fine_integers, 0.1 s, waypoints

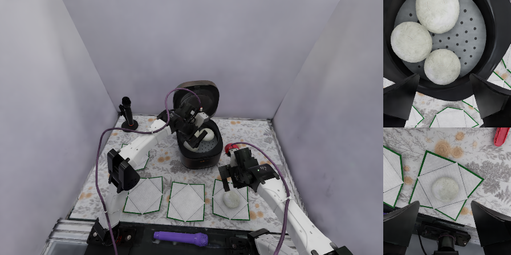R 226 -221 143, 40 15 -91, 34 -94 0, 91. L 420 -14 196, 38 -43 -82, -75 -66 0, 92. Camera -72 -45 850, 66 4 -75, 7 -100 1
22594,-22114,14324,-29462,-5209,-6522,9126,41994,-1355,19565,25374,-11496,7962,9200

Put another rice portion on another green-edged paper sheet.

22499,-22106,15029,-29479,-5340,-6441,9196,42161,-801,18598,25422,-11423,8056,9200
